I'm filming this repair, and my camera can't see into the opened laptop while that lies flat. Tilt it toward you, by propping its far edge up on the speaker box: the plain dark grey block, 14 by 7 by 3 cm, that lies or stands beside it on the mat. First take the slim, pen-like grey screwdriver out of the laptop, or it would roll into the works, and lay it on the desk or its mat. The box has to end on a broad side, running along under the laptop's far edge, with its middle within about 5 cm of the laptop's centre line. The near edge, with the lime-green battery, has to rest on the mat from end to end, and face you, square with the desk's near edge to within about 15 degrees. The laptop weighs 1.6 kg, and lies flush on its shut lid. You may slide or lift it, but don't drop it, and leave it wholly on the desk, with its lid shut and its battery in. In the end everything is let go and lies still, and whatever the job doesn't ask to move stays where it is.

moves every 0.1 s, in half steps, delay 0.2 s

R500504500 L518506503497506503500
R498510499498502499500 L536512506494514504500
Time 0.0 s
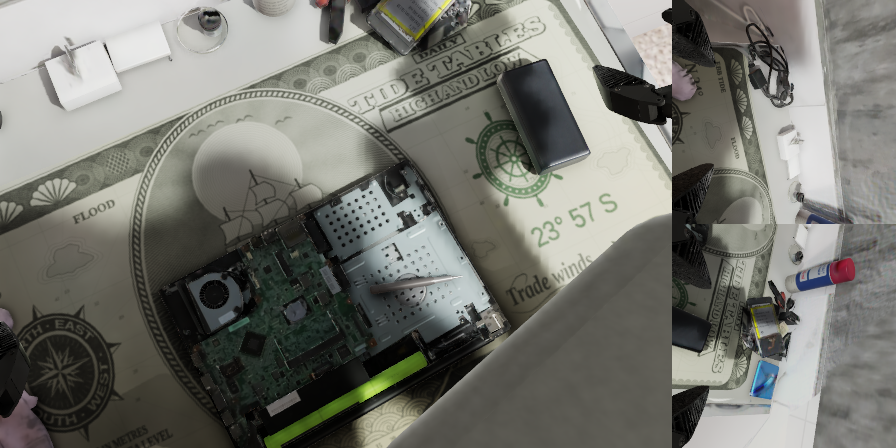C575 R569666342450560563579500562093e603654228 L410666271484560578598502518093e469654168

R496524499494506498500 L579522512488530508491
R494532500493508497500 L607532517482542512491
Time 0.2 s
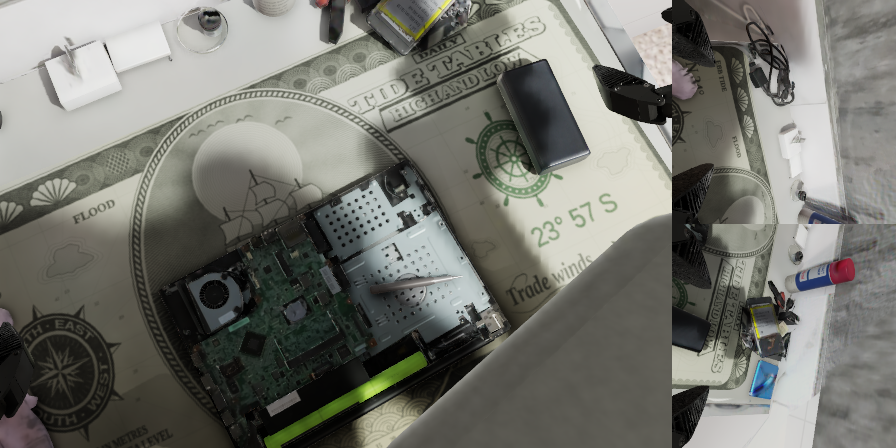C575 R569667342451560563579500561093e603654228 L413667272486562578599504514093e469653166

R490540498491508496500e506498502 L630540520477550515485
R488546497491510496500e506498502 L636542520476552516489
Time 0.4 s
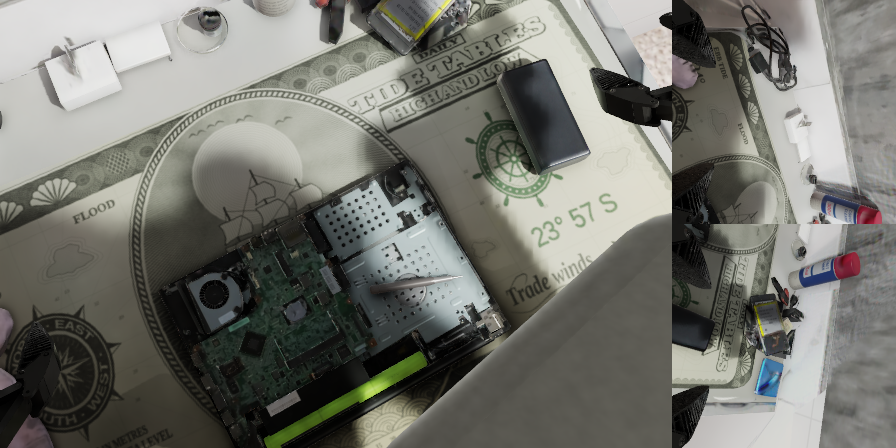C575 R569670342454562563581500559093e603655228 L423670273494566575600509500087e465650162

R488552497490510494500 L641542520477554515486
R486554497490510494500 L643540520477554515490
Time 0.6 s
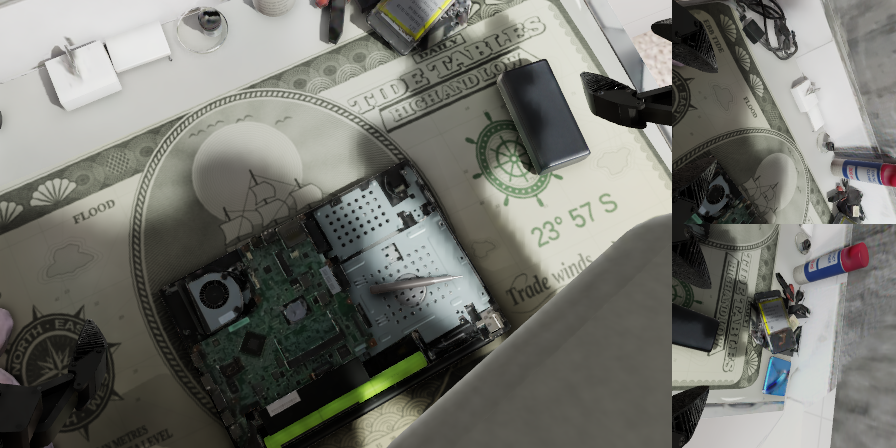C575 R568674342457565563583501555093e603655228 L436674275502572570597514482079e457647160

R486552499489510496500 L638538521476552516486
R486552497489510496500 L640538521476554516490
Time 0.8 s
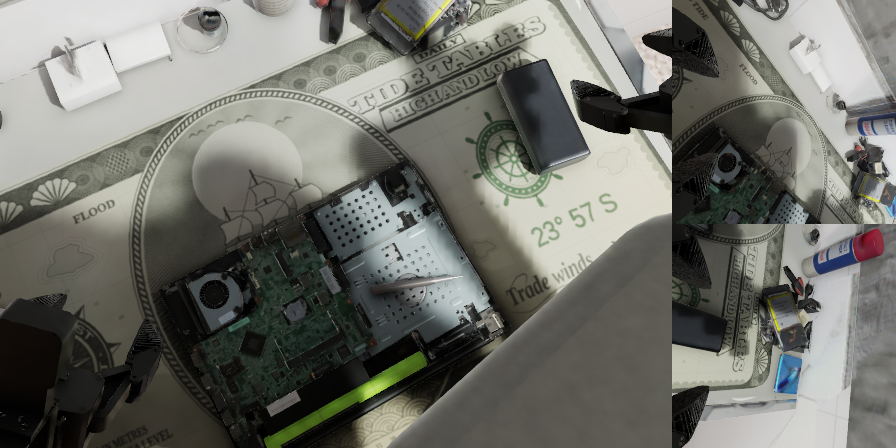C575 R568680342462568562585500552093e602655229 L449678277511578562592516464072e446645165

R487552499489510496500 L636538522478556517487
R486552499489510496500 L634540519476554516491
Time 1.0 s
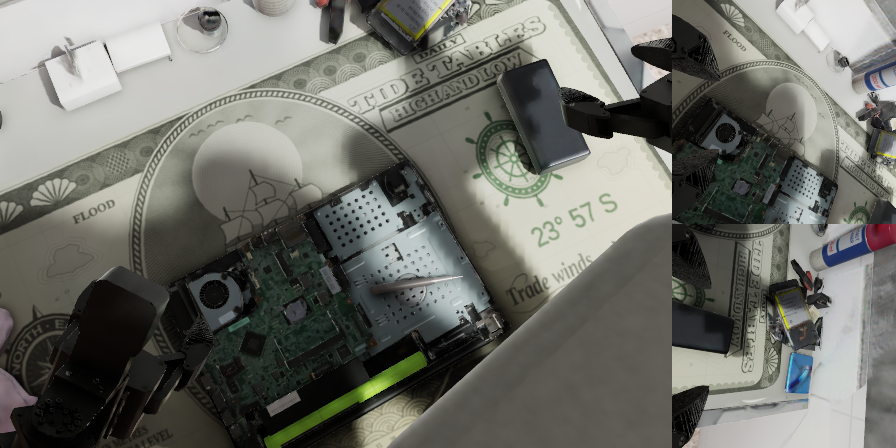C575 R567685342466571561587501548093e600656229 L463682279517583553583517447064e436644176

R487552499489512496500 L642546516474552517487e549542653
R486552499489510496500 L664552516471558519490e558532674
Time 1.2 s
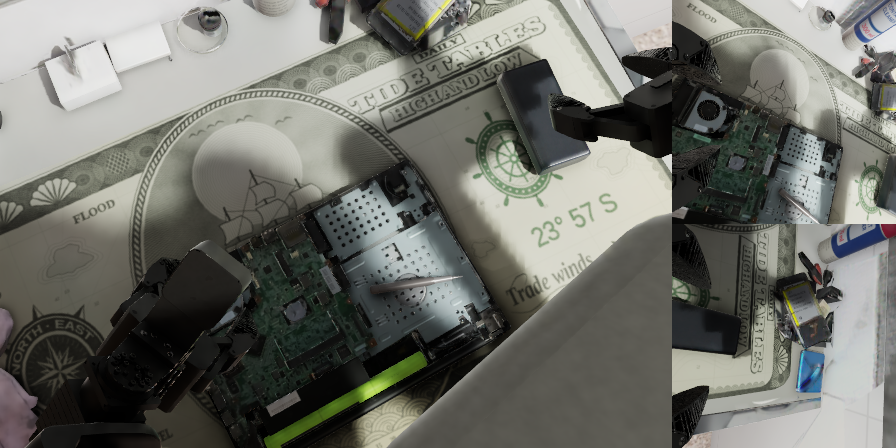C575 R566690342469574560589501545093e597656230 L472685281521586546573517434058e434645188

R486550499491510496500e483504510 L685556518470568522486e568518686
R487550499491512494500e483504510 L672552521473570524490e569498678
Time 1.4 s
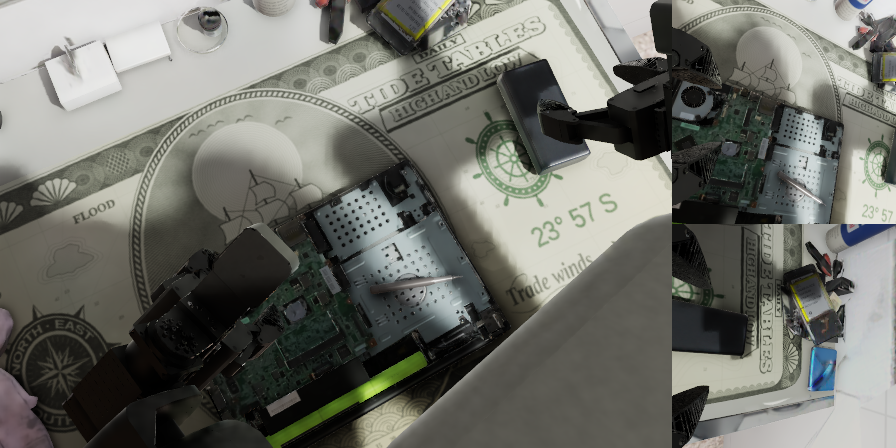C575 R565695342473577558591501541093e594657231 L484689283524591535563513423051e438648201

R491544496491510496500 L619548521478556522487
R488536497492506499500 L579546517480548518491
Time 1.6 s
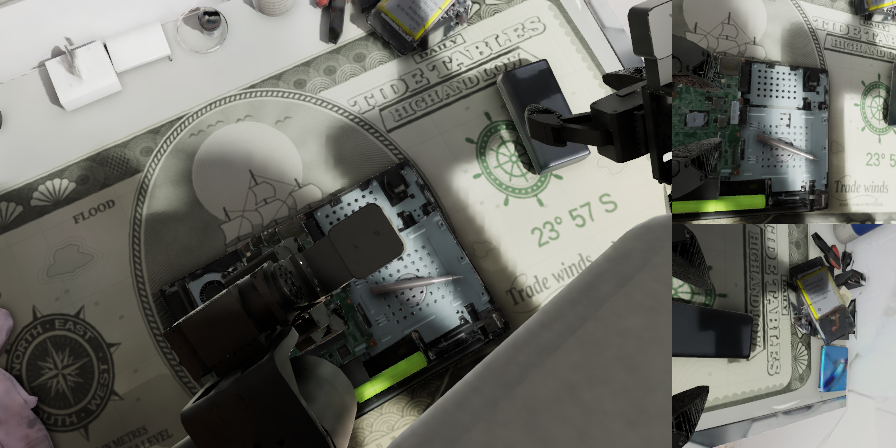C575 R565700342478579557593500537093e592658232 L503694284523595519540509409043e444648217

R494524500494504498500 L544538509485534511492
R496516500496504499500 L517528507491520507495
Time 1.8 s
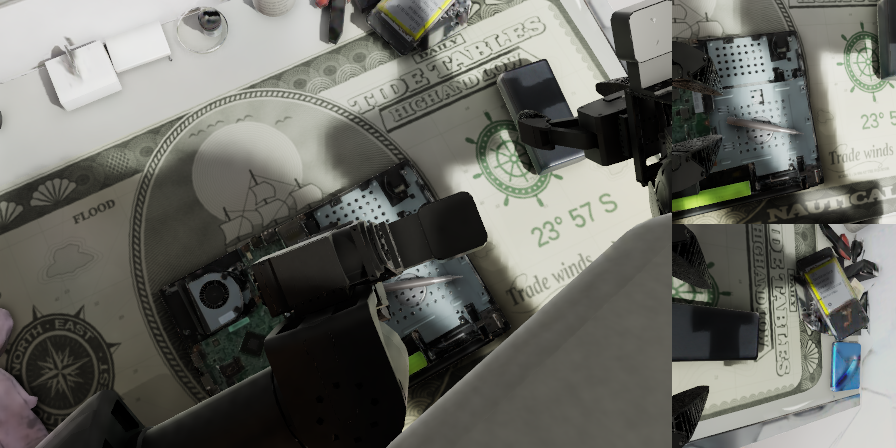C575 R563704341479581555594500535093e590658233 L512699286520598508523503403037e449648226

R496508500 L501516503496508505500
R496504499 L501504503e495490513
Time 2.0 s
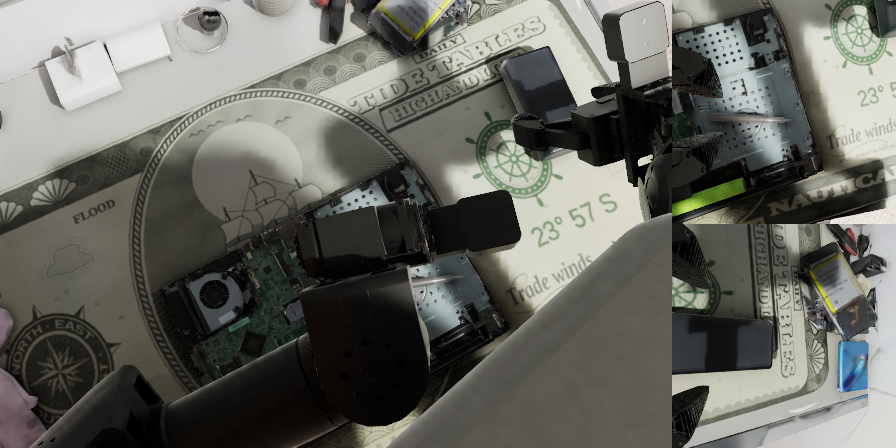C575 R563706342481582554594500533093e589658233 L514702286518598503515500401033e452647229

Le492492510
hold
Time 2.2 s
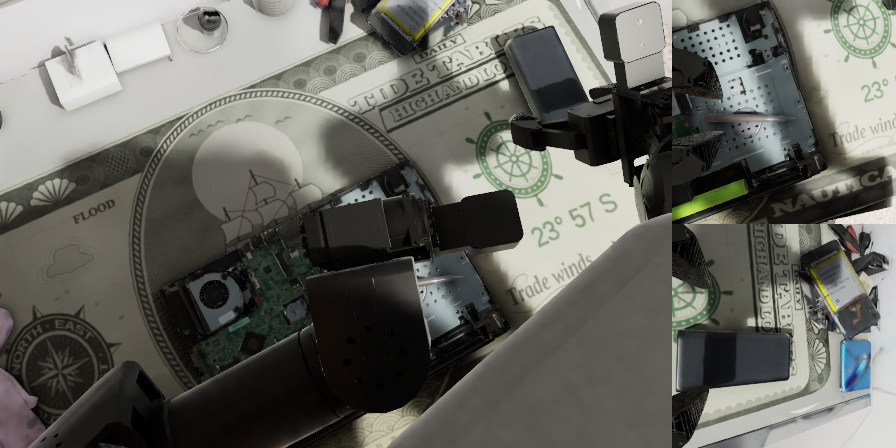C575 R563706342481582554594500533093e589658234 L514703286517598503515500401032e452647230

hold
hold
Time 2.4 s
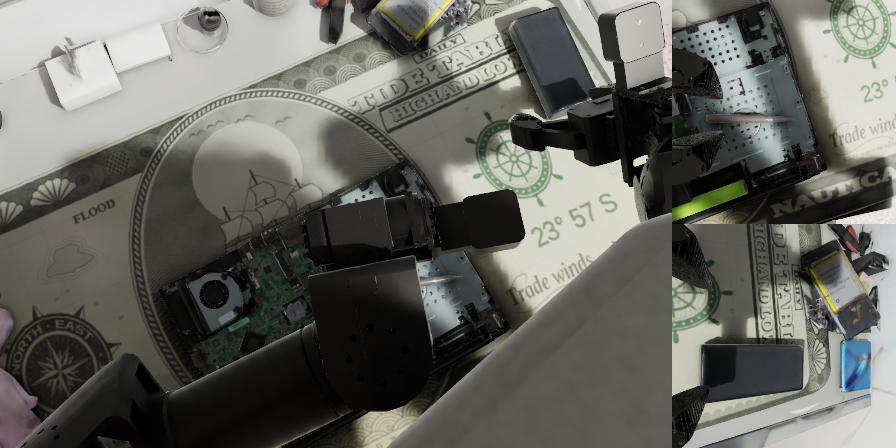C575 R563706342481582554594500533093e589658234 L514702286517599503514500401032e452646231

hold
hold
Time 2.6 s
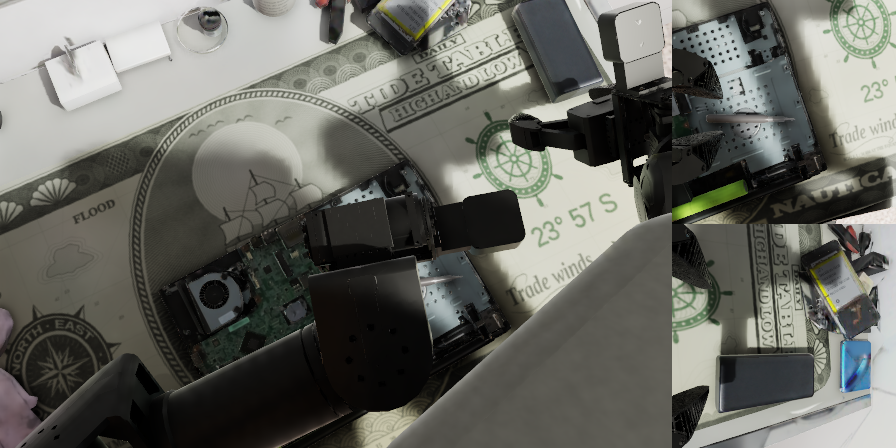C575 R563706341481582554594500533093e588658234 L514702286517599503514500401032e452646231

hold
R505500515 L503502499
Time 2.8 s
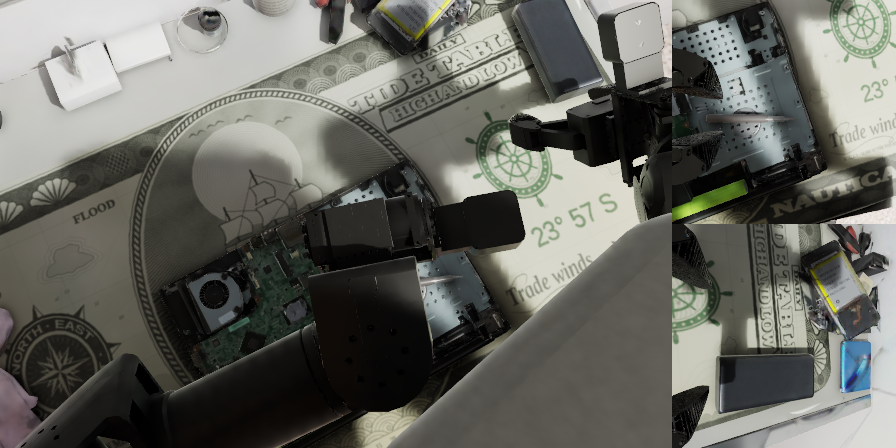C575 R563706341481582554594500533093e588658234 L514702286517599503514500401032e452646231

R509500527 L507506499
R519496559 L512514498
R526496581501498498500 L512520496e502498505
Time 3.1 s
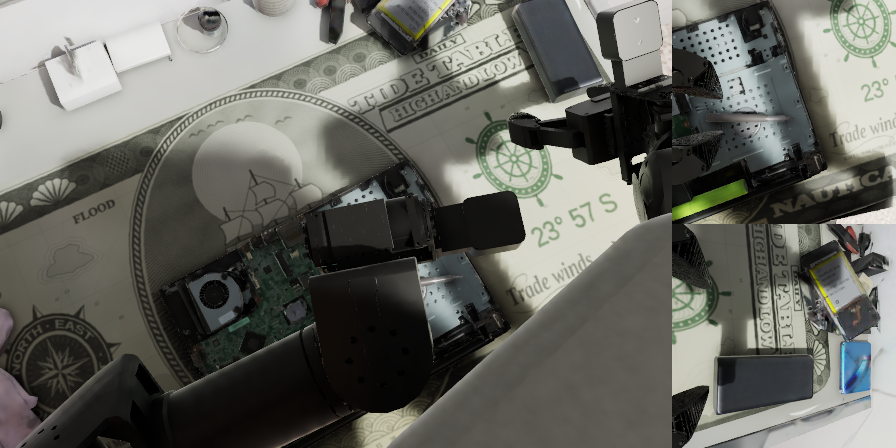C575 R563706344481582554594500533093e589658237 L514703286517599503514501401032e452646231

R531498594501498498494e529494589 L511526494498500499493e502498505
R530502592500500500494 L509528499500500500493
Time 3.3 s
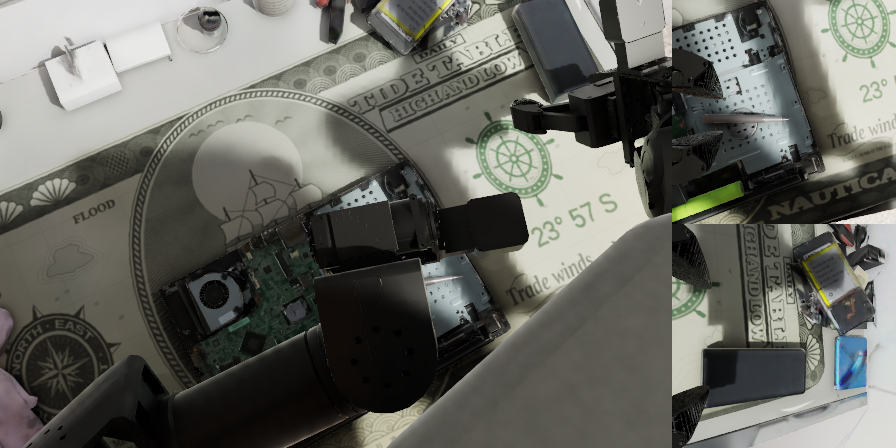C575 R565707351480582554594500534093e591658243 L516705286517598503515500401032e452646231

R526516569501500498493 L507528499500500500493
R514528546 L504526495
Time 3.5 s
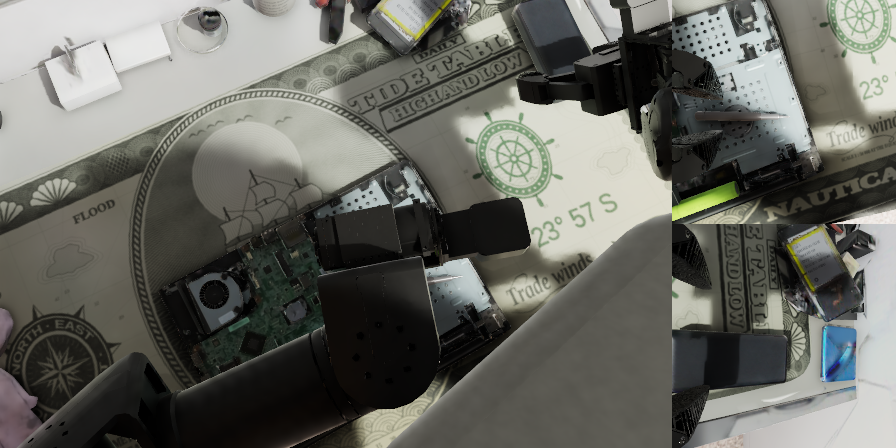C575 R568707360480582553594500535089e593658251 L516707286517598504515501401028e453647231

R505536519 L501520498
R502532512 L500516500
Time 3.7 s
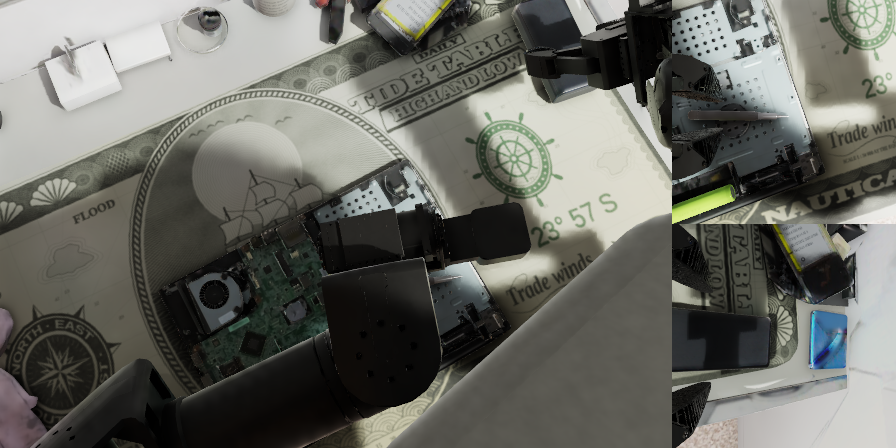C575 R569710365480582554594500535086e593657255 L517710286517598503514501401025e454648230

R502524505 L500510500e498496506
R501516503e514498501 L500506500e494494509
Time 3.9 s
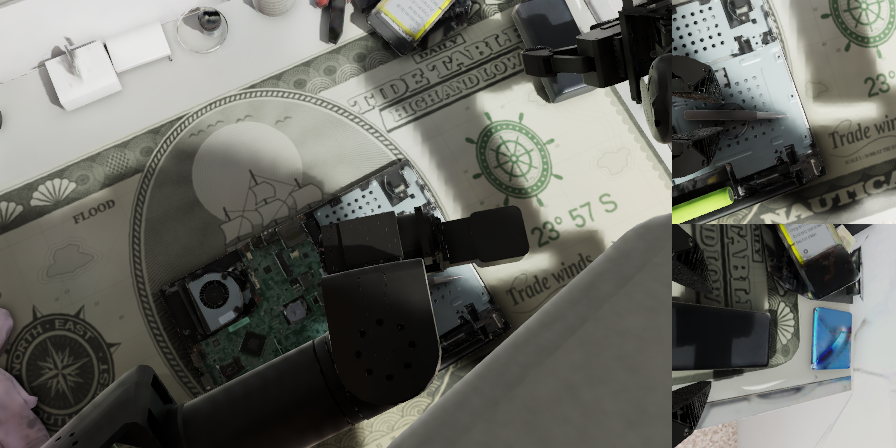C575 R569713366480582554594499535085e593657255 L517711286517598503514501401024e454648229

R503506503500502500460e519496501 L500504500500500500476
R508502501500500500460 L500504500500500500476
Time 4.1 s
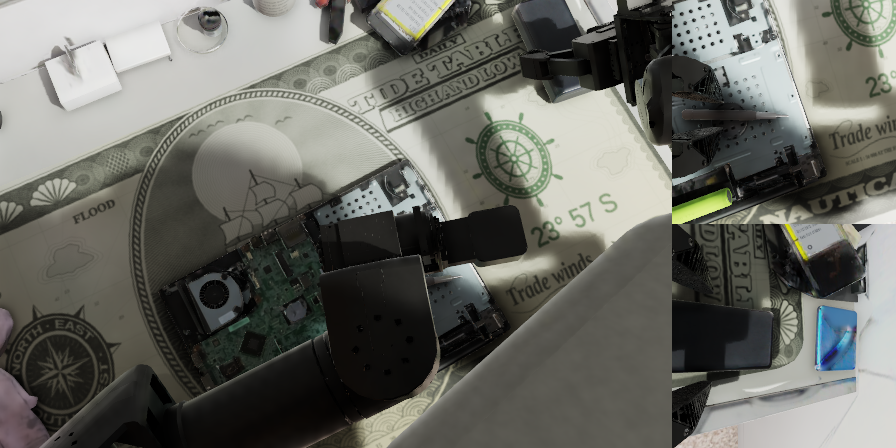C575 R568715366480582554594500535085e593657256 L517712286518598503515500401024e454648230

R503500499500500500460 L497500501500500500483
R503502499500500500460 L497500501499500502490
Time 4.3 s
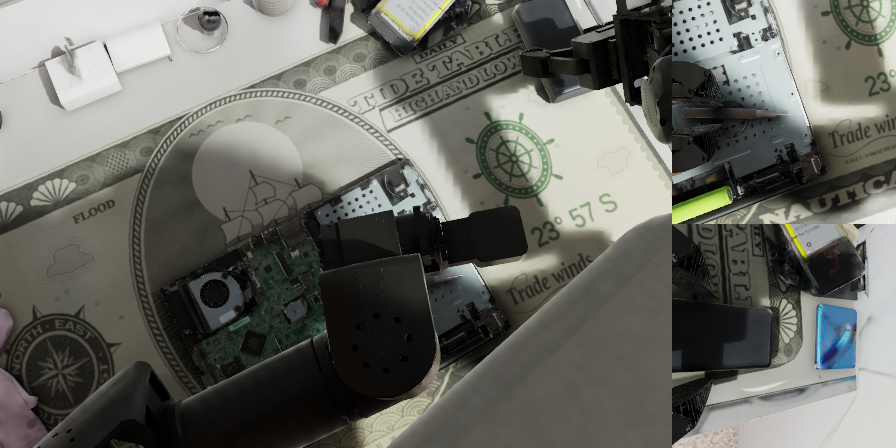C575 R569715367480582554594500535067e595657256 L517712285518598503514500401010e453648230

R503502499500500500460 L497500501499500502490
R503500499500500500460 L497502501500500500490
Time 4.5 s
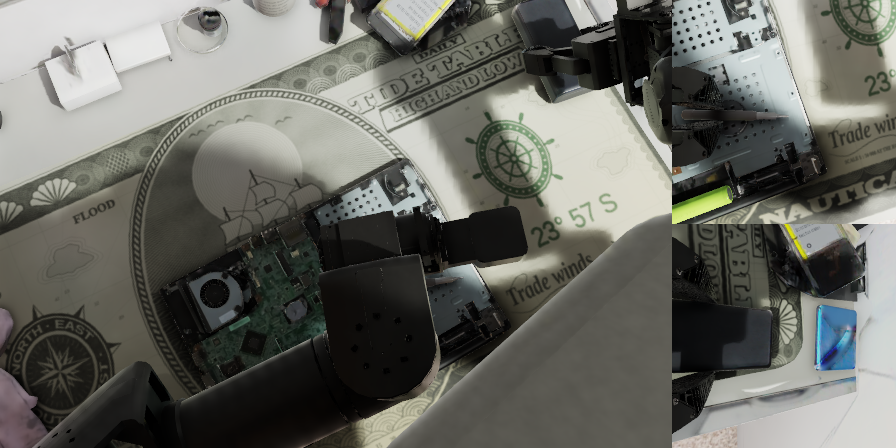C575 R569715367480582554594500535067e595657256 L517712285518598503514500401011e453647230

hold
hold
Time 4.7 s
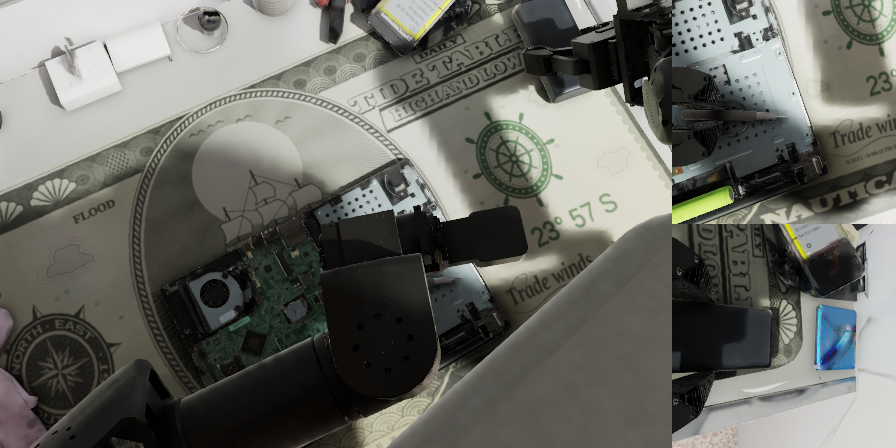C575 R569715367480582554594500535067e595657256 L517712285517598502514500401011e453647230

hold
R503492497 L500494500
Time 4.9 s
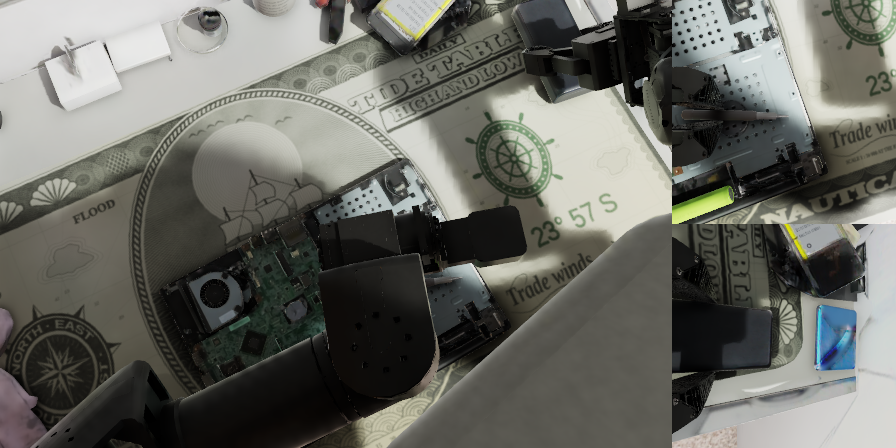C575 R569715366480582554594500535067e595657256 L517712285518598502514500401011e453647230

R501482496 L500486500
R485464488500494500490 L496468499
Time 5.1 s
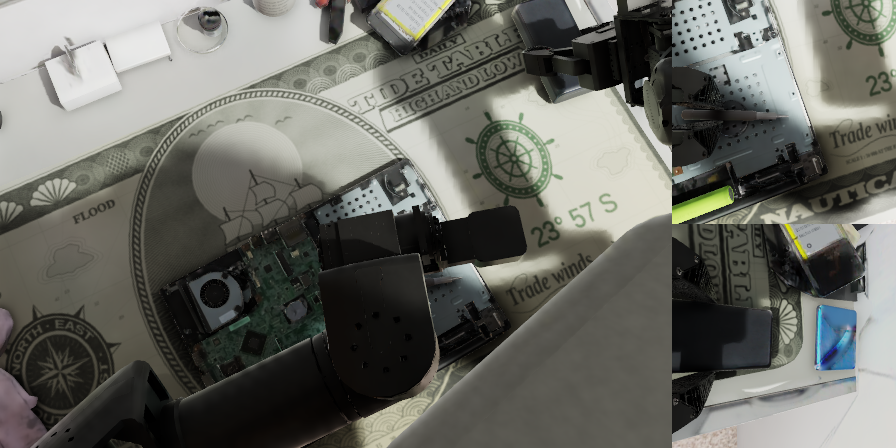C575 R569715366480582553594500535067e595657256 L517712285517598502515500401011e453647230

R471448482502486501490 L493456497502504501490
R432452464504466500490 L468462483502516501490
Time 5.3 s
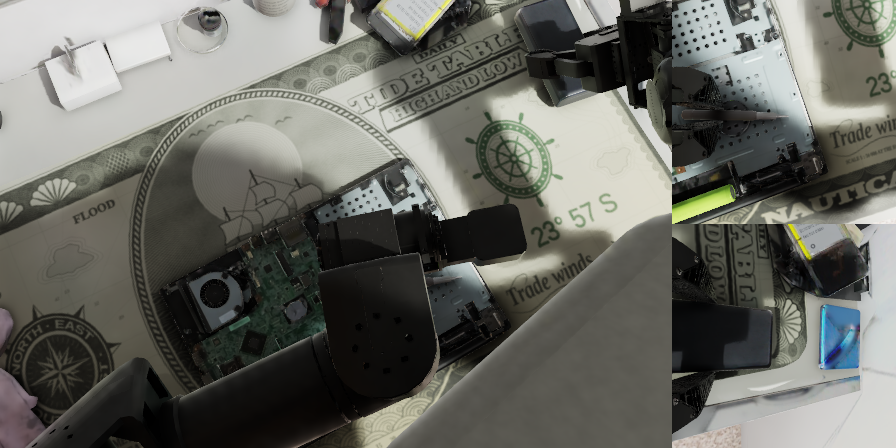C575 R569713364480583552593500536067e596657256 L516709285517598502515499401011e452646231

R405464447504450500490 L447472470500524500490
R384476430502440501490e569476510 L416486451500532500490e395462450
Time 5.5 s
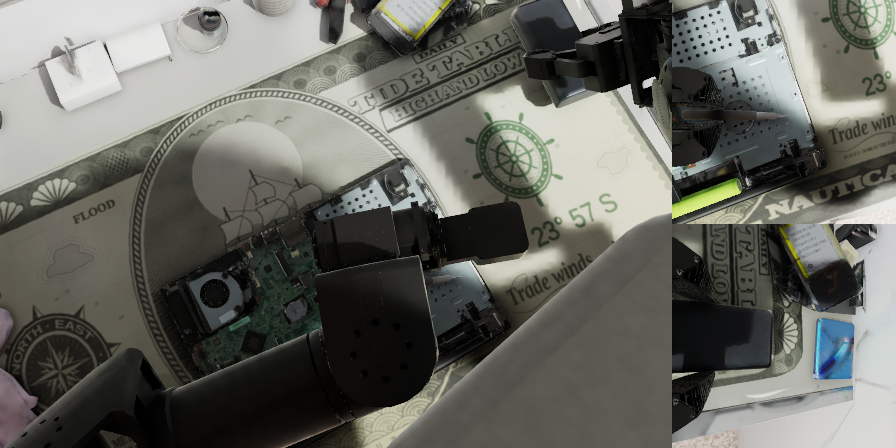C575 R564708361475582551590500544067e600656256 L514705284517598502510501400011e448644231

R382478429502438501490 L400492447501540498490e381450431
R379482430502436501490 L387496442502542501490
